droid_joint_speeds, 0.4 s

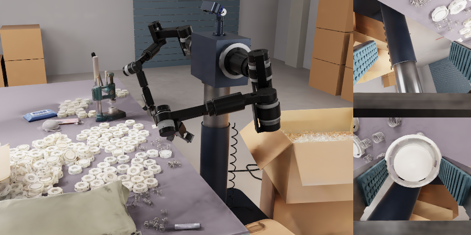R joints -20 26 -108 102 69 51, 266 -193 97, -20 40 -90, -27 -90 -34, 61. L joints 13 27 -78 45 -96 129, 310 265 209, -44 -65 -62, 68 -69 24, 84. Camera 868 1736 873, -33 -88 -34, -94 35 0

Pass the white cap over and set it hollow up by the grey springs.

[-0.03, 0.02, 0.08, 0.21, -0.09, -0.18, 0.43, 0.20, 0.03, 0.05, -0.22, 0.11, -0.06, 0.00]
